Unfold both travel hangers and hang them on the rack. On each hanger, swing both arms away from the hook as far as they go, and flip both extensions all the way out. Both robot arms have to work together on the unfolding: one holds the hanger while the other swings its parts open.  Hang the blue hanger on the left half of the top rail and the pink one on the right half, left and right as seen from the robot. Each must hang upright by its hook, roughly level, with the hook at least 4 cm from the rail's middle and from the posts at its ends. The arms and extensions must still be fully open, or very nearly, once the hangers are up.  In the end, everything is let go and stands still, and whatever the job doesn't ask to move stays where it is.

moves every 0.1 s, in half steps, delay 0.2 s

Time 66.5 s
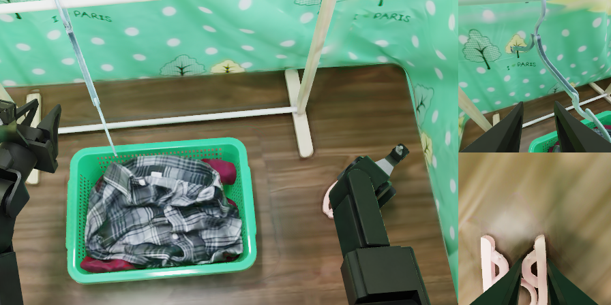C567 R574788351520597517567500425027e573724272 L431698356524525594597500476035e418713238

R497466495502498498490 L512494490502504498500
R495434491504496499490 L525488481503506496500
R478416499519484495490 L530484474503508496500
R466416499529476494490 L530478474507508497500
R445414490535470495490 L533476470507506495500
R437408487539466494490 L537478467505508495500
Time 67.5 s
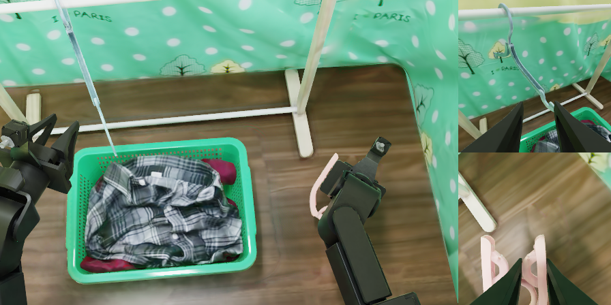C567 R557759348513582555589515457027e578728254 L442692345534520592594497466035e419714231

R422402479543458496490 L545474466507510493500
R422402481545456494490 L545476466507510493500
R428404478543458494490 L548476464505510491500
R425408475541458494490 L550476465505510491500
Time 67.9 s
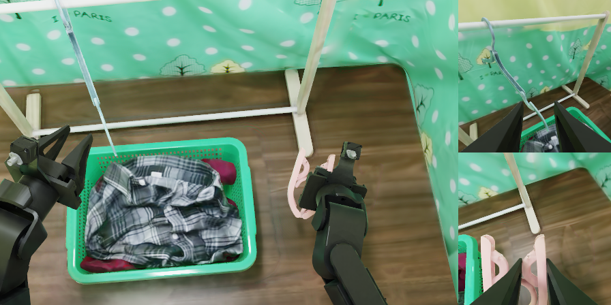C567 R542740347495560580598518492027e584728248 L449688338540516590591497459035e420715227

R425404477543458494490 L551474467508510489496
R425404477543458494490 L553474467508510489500
R428404478543458494490 L553474469508508489500
R428402480543460494490 L555474470508510487500
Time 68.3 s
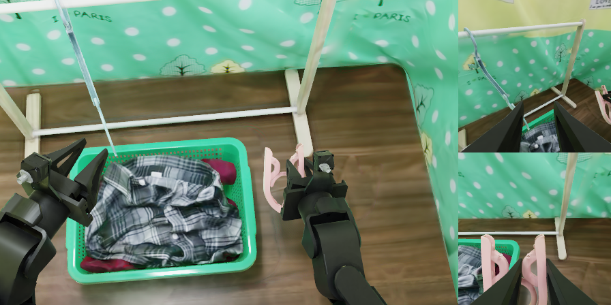C567 R526723343471536589596511527027e591727249 L456684331547513587588496453031e421716223

R432396484543460494490 L557474470506510487500
R430398482543460494490 L555478471506510489500
R434400482541462494490 L559474472508512487500
R434402482539464494490 L560478474506512487500
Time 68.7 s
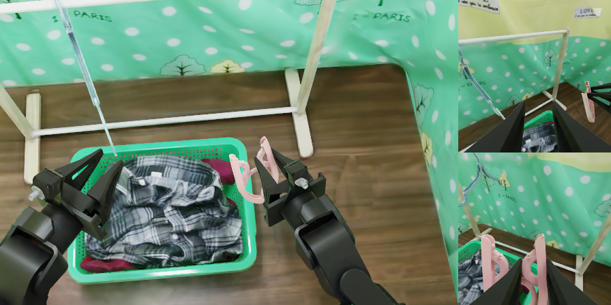C567 R512705339446512583583494555027e597723258 L463679326551509586586495449031e423717221

R434398480541464496490 L562478475506512489500
R436400479541464496490 L562476475506512489500
R438402479539464494490 L562476477506512487500
R438402481539464496490 L564476477504512486500
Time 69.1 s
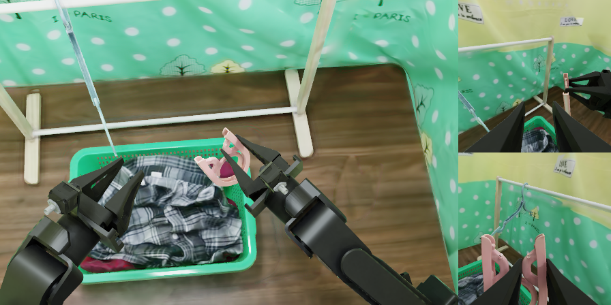C567 R498687336426494567566474571027e599718273 L471676321557505582582495443031e426719221

R463438489524478499490 L545484484502508488500
R488482498506494499490 L527488492503506490500
R498510498 L514494500501502492500
R498510498 L514498500501502494500
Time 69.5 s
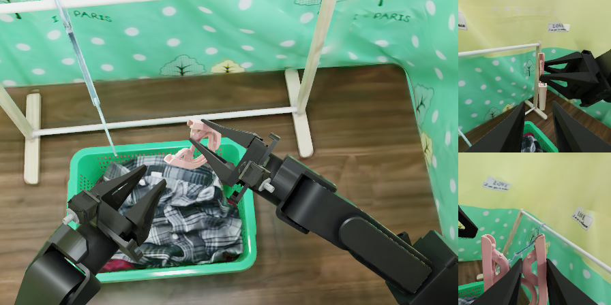C567 R490672334416484552553459574027e598712285 L478673318561502580580494440031e429721221

R498510498 L514496500501502492500
R498508498 L514496502499502492500
R498508498 L510498501
R500504500 L506498501
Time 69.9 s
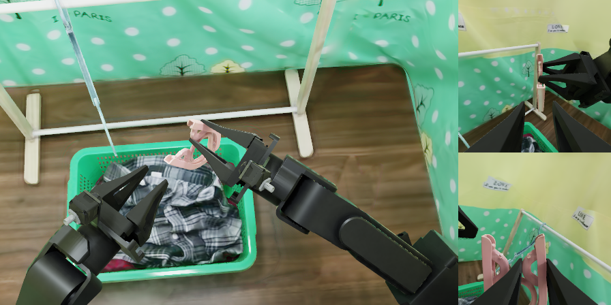C567 R490673334416484551553459574027e598712285 L479673318561501579579492439031e430721222

R500504500
hold
hold
hold
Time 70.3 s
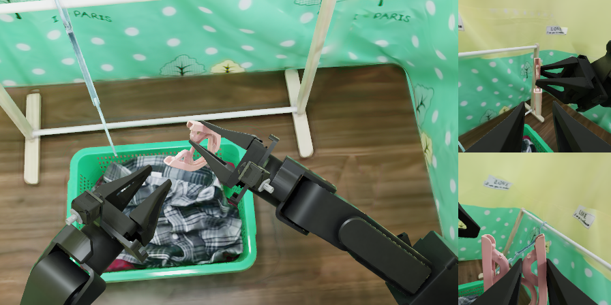C567 R490674333416485552553460575027e598712285 L479673318561500579579491439031e432722222

hold
L506500511
L514500518502500498500
L513500522
L503500519
L502500516
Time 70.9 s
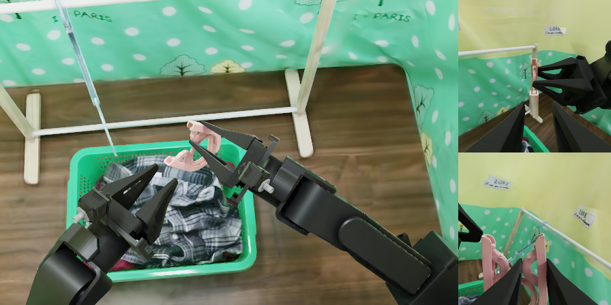C567 R490674333416485552553460575027e598712285 L482673319562499579578490438031e433722223

L503500519
L507498519504498501500
L505498519
L505500519
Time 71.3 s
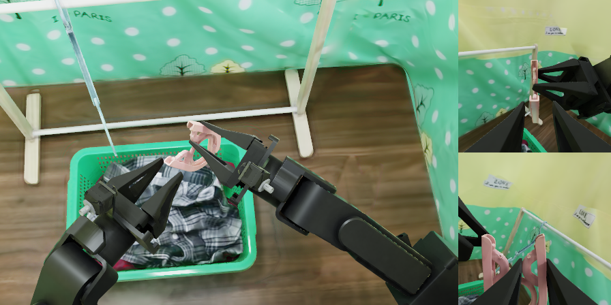C567 R490674333416485552553460575027e598712285 L483673321561498579579491439031e435723226

L502498516
L498498512502500500495
L497498508500500500495
L497500508500498500492
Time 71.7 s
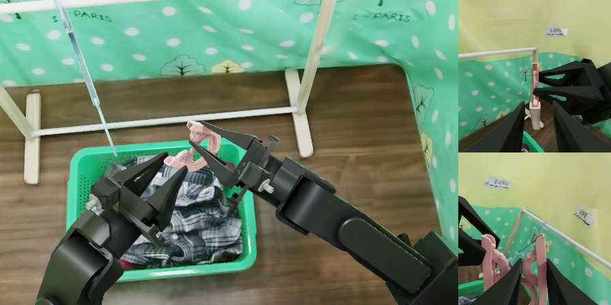C567 R490674333416485552553460575027e598712285 L484673323562497579578491438029e436724227

L497498506502498500492
L497498506500500500492
L497498506500500500492
L497498504500498500493
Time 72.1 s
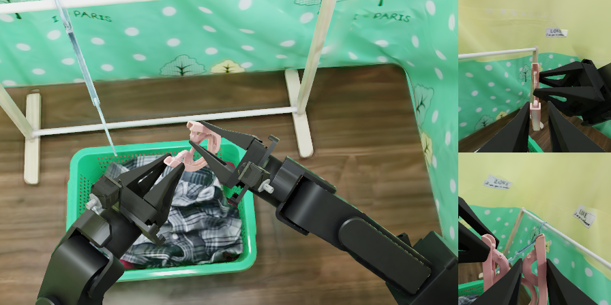C567 R490674333416485552553460575027e598712285 L484674323561497579578491439018e436724228

L498500502500498500494
L500500500500500500495
L500502500500500500495
L500500500500500500495
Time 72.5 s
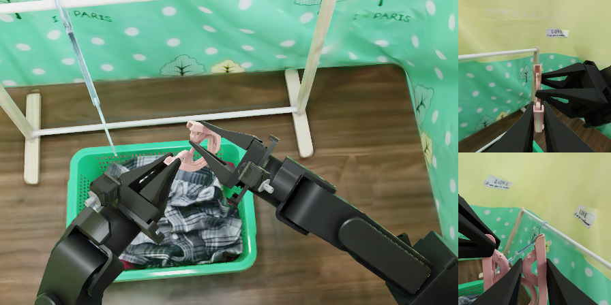C567 R490674333416485552553460575027e598712285 L484673324561497579579491439010e436724228

L500502500500500500495
L500500500500500500506
hold
hold
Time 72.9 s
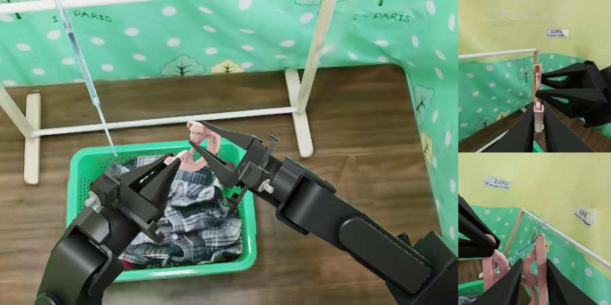C567 R490674333416485552553460575027e598712285 L484673324561497579579491439010e436724228

hold
R507498509488502510490 L490516484500500502500
R514496518477504519490 L480534471497500504500
R515500522471504522490 L474560458
R516492529470506526490 L470572457495500503500
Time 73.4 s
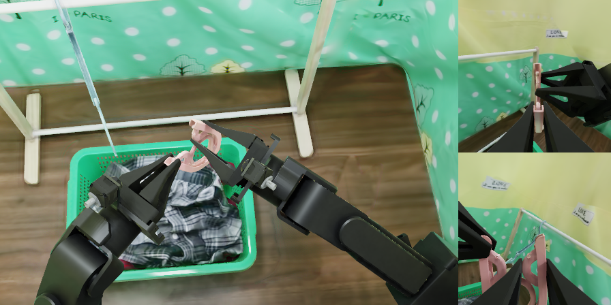C567 R491675334416485553555469578027e598713283 L484675322561495579578491438010e436724224

R521490535472508526490 L473588462495500505500
R525492538472508526490 L476600468493500507500
R523492534472506526490 L483604477491500507500
R520492531472506526490 L488606484491500507506
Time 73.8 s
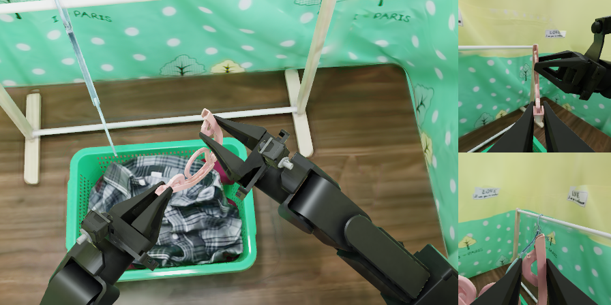C567 R495677338420485558559497580027e595717278 L480685316561490579578491439011e437723211

R516494527472506526490 L495604493491500505500
R515496522472506526490 L502604500492500503500
R515500520472504526490 L511598510492498499500
R517502521472504526490 L522596517490498497500
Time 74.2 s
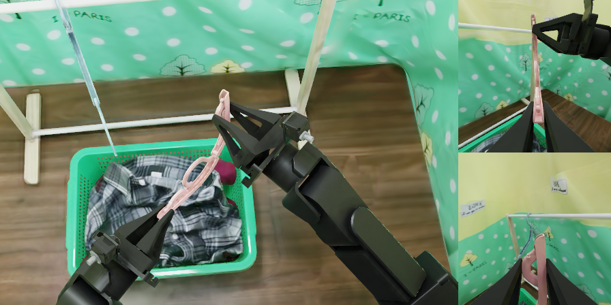C567 R499677344425485565561523576027e592720274 L480701314561492579578495438011e440723204

R516506518472504526490 L529588524493500495500
R514510518472504526490 L532580531494500497500
R514510518472506526490 L538566542
R514510516472506526490 L544554549499500496500
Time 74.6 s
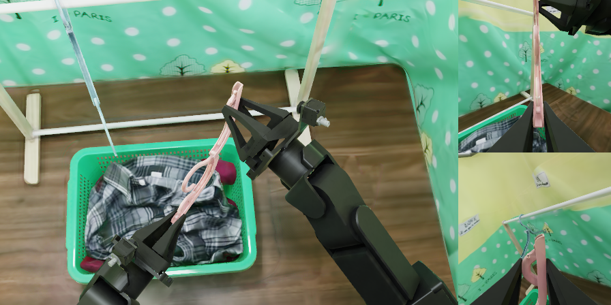C567 R503681348429487570557549566027e588723270 L485718319560493579579493439011e445725206

R510512512470504528490 L547544553
R508518511470502526490 L550538558
R508518511472504526490 L548522561501500496500
R508522511470504526490 L548514561
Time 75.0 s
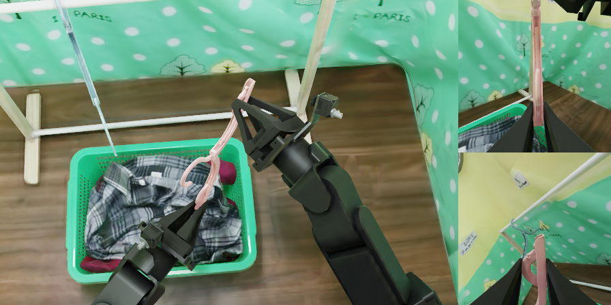C567 R506685351434491574549571552027e582725265 L493726328560492579579492439011e451728215

R501512504481502518490 L529510538498500498514
R498498500495502507490 L510506516498500500512
R498494500 L500504502500500500508
R496492497
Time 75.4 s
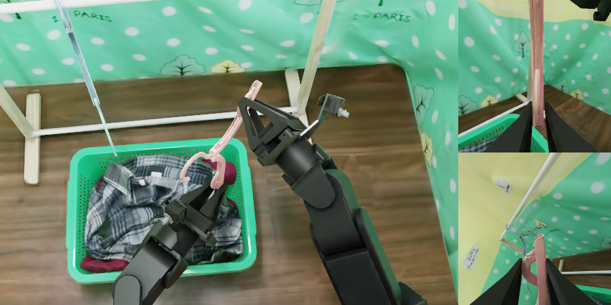C567 R507688353436494577542581541027e578727261 L499728336560490579579491439021e455729223

R496494497
R496492497
R498494500 L488486488497500504500
R500496500 L475470476495502505500
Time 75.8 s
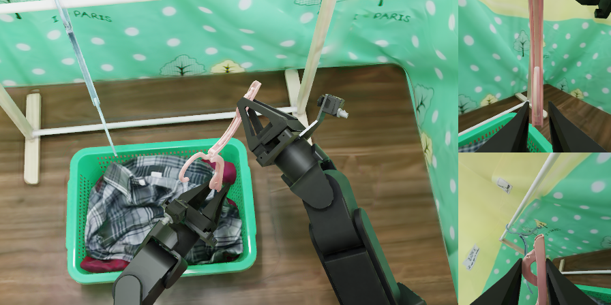C567 R507688353436494577541582540027e577727261 L499728336560491579579491439021e455729223

L462448466499500506500
Re513496508 L453454459497498508500
Re515496508 L460476468499498508500
L468492481503500508500
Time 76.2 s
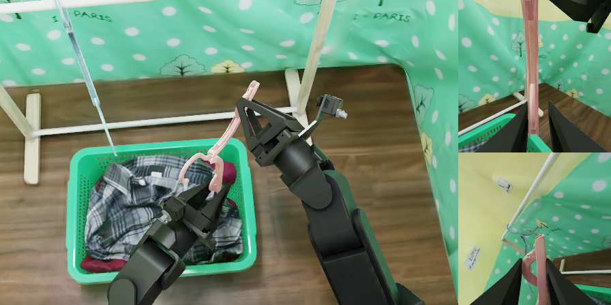C567 R507688353437494577540583539027e577727261 L498722333561495579578487439021e455729221

L475504490501500506500
L475506492501498506500
L475508492499498506500
L475508490499498508500
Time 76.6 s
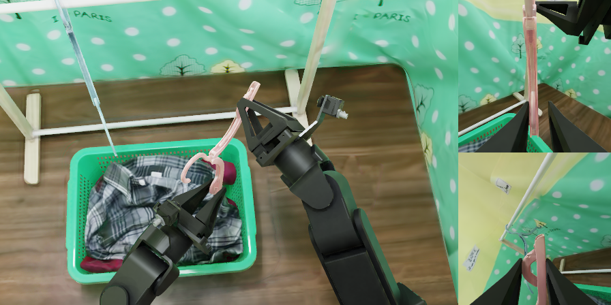C567 R507689353436495577541582539027e578727261 L498719331562494579578489438021e454729219

L479504491
L491502495
L496500499
hold
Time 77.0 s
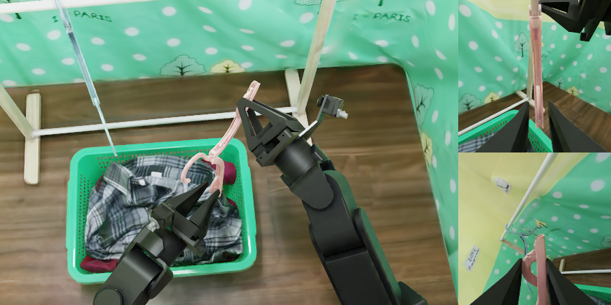C567 R507688353436495577541582540027e578727262 L495720330561496579578491439021e452728218

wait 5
L503500505
L507500509
L510498512498502500500
L516496516
L514492514500502498492
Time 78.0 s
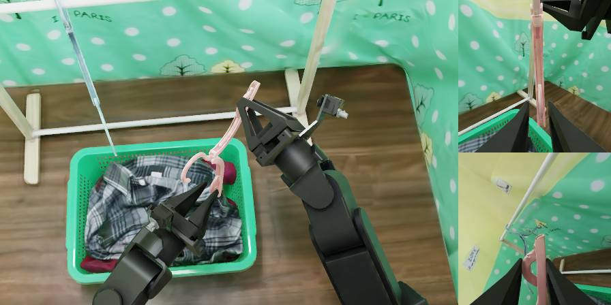C567 R507688353436495577541582540027e578727262 L495721330561498579579491439021e452728218

L512490514500500498492
L512492512500500498488
L513490510503502496491
L513490510503502496493
